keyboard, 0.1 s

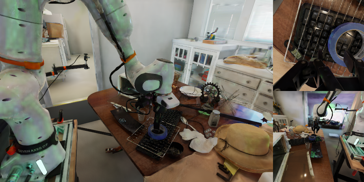R 112 474 544, -1 100 1, 27 -1 96, 43. Camera 593, 1 44 90, 100 -1 0

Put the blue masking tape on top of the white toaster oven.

> f2
